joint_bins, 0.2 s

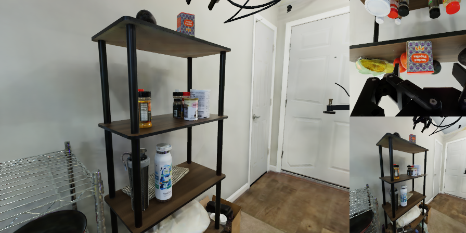R joints -7 -27 13 -100 -15 127 27, 554 63 428, 79 -19 -58, 24 97 0, 88. Camera 128 545 145, 74 -65 -16, -66 -75 0

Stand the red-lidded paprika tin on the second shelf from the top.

128 130 129 132 127 125 128 255
